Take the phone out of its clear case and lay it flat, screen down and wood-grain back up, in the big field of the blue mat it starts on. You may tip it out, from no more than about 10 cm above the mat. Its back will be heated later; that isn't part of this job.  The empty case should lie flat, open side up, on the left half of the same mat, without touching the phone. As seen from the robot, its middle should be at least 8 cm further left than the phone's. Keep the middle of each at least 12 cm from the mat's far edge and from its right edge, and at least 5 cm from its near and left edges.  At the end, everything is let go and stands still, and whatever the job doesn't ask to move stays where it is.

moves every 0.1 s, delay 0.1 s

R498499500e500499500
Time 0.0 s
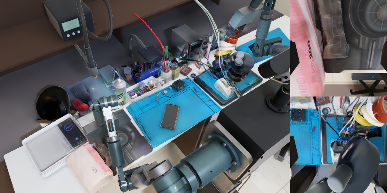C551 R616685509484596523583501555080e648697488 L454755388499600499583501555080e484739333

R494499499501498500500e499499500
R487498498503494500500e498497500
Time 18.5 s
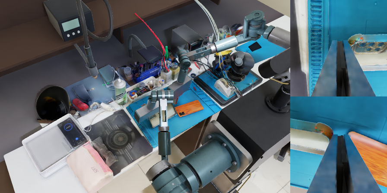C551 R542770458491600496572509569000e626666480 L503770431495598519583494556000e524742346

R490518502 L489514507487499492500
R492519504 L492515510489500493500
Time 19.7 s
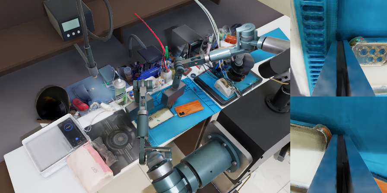C551 R539784461491599495571511569000e624679476 L499783435512599495582493557000e500733357

R503498502 L493499497499500501500
R504496503 L495496497498500500500
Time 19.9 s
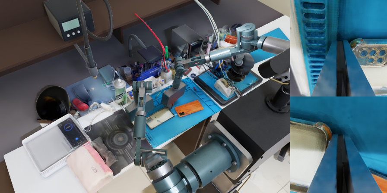C551 R539783460490599494571511570000e624678477 L498783435512599495582493557000e498732357

R504487503 L496486498497500498500
R503478503e507492508 L496478498496500497500e482487509
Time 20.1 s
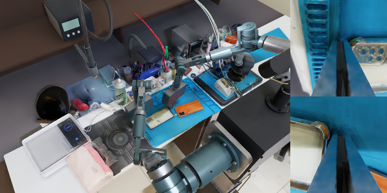C551 R540781460490599494570512570000e625677478 L497780434513599492582494557000e496731358

R501486503e505497505 L498486500e483491504
R499496500 L497496501
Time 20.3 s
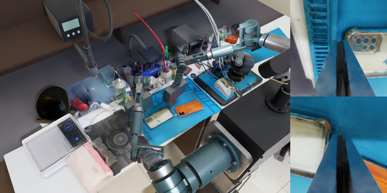C551 R540777461490599493571512570000e626676479 L498776435515599492582492557000e493729359

R500499500
hold
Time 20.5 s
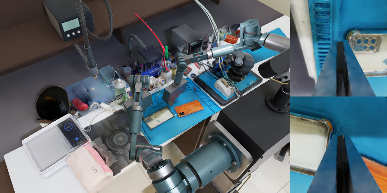C551 R540777460490599493571512570000e627675480 L497776434515599491582493557000e492728360

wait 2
R502488502500500500540 L498488498498500499540
R504475503500500500540 L496475497495500497540
R505468505500500500540 L494468498498499498540
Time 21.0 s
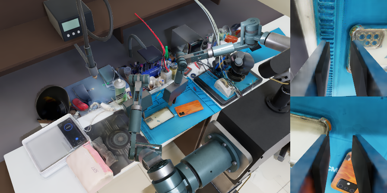C551 R541772461490599494570511570041e628672481 L496772433516598487582494557040e492726361

R506466505500500500540 L493465498500499500540e483488504
R505468505501500500525 L493468497500500500525e481487503
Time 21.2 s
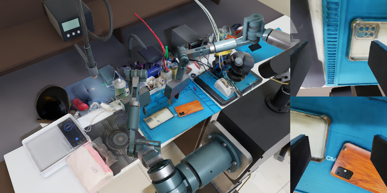C551 R542765462490599494570511570076e629668483 L496764432518597487581493558075e489723363

R505470506 L491470497
R504476505 L495476498
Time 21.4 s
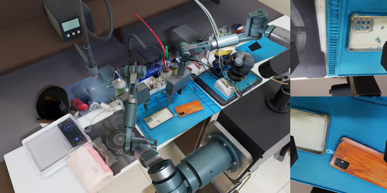C551 R544758463490599494570511570081e631664484 L494758431517598486582494557080e486721364

R503481504 L496481499
R503487502 L497488498e489493500
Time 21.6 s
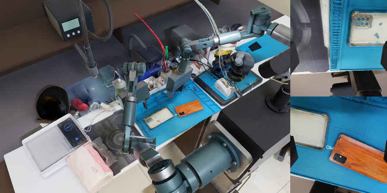C551 R544754464490599495570511570081e632662485 L493753431517598486582494557080e485720364

R502493502 L498493499e488494498
R501497501 L497497499
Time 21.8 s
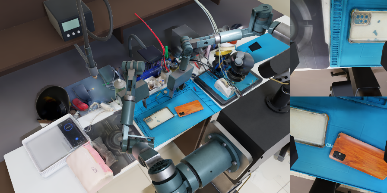C551 R545753464490599495570511570081e633660485 L493752430517598486582494557080e483719364

hold
hold
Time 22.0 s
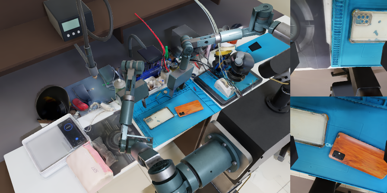C551 R545752464490599495570511570081e633660486 L492751430517598486582494557080e483718364

hold
hold
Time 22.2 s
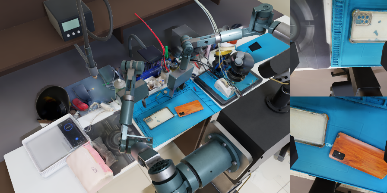C551 R545752464490599495570511570081e633660486 L492751430517598486582494557080e483718364

hold
hold
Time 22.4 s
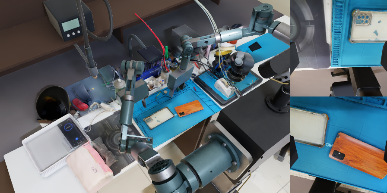C551 R545752464490599495570511570081e633660486 L492751430517598486582494557080e483718364

hold
hold
